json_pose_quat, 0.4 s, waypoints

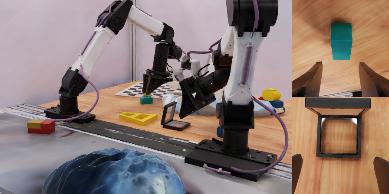R 145 -91 64, -7 82 -57, 100 7 -1, 86. L 347 207 53, -11 9 -99, -61 -79 0, 45. Camera -823 -605 365, 80 56 -23, 58 -82 0
{"right": {"position": [0.145, -0.091, 0.064], "rotation": [0.344, -0.604, -0.647, -0.314], "gripper": 0.086}, "left": {"position": [0.347, 0.207, 0.053], "rotation": [0.022, -0.943, 0.324, 0.068], "gripper": 0.045}}

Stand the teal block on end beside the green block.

{"right": {"rotation": [0.345, -0.603, -0.647, -0.314]}, "left": {"position": [0.344, 0.208, 0.016], "rotation": [0.025, -0.945, 0.320, 0.069]}}
